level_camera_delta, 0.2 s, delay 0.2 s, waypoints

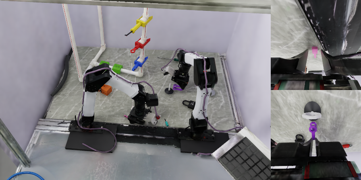R 284 1098 1030, -18 98 4, 24 0 97, 10. L -13 1151 824, 1 100 -1, -49 0 -87, 49. Camera 1165, -1 74 68, 100 1 0

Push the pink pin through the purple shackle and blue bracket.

R500500500499499500490 L499501499500499500456
